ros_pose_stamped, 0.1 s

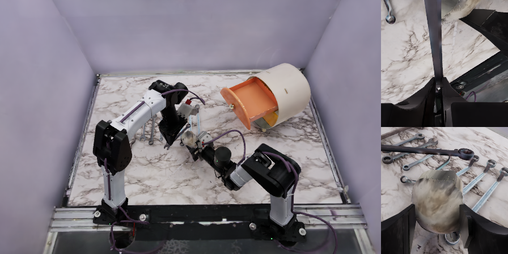R 308 39 81, 67 74 -6, 73 -66 16, 54. L 278 123 135, -13 -16 -98, -58 -79 20, 10. Camera -150 -16 954, 52 7 -85, 9 -100 -3
right_pose: {position: {x: 0.3080, y: 0.0388, z: 0.0812}, orientation: {x: -0.640, y: -0.345, z: -0.649, w: 0.225}}
right_gripper: {position: 0.0538}
left_pose: {position: {x: 0.2779, y: 0.1227, z: 0.1348}, orientation: {x: 0.945, y: -0.312, z: -0.035, w: 0.095}}
left_gripper: {position: 0.0096}

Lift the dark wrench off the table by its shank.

right_pose: {position: {x: 0.3151, y: 0.0417, z: 0.0947}, orientation: {x: -0.624, y: -0.335, z: -0.672, w: 0.215}}
right_gripper: {position: 0.0494}
left_pose: {position: {x: 0.2768, y: 0.1213, z: 0.1444}, orientation: {x: 0.929, y: -0.347, z: -0.030, w: 0.126}}
left_gripper: {position: 0.0000}
